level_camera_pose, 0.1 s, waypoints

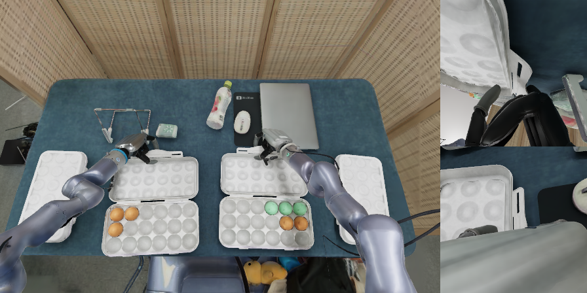R 144 826 304, -65 74 -18, 3 26 96, 40, tips 4 90 124, -5 127 148, -17 76 98, -26 86 79, -42 85 69. L -228 825 288, 77 62 -13, -4 26 96, 40, tips 14 91 124, 36 126 146, 33 79 88, 40 87 67, 56 85 58. Camera 858, 1 93 36, 100 -1 0
R536706326435574482503526596040t500500500i500500500m500500500r500500500l500500500 L443706322577562487496526596040t500500500i500500500m500500500r500500500l500500500

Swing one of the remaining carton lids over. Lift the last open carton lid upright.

R537706326436574482504526596017t501505492i499491498 L443706322577563487495527596017t497505493i500490497
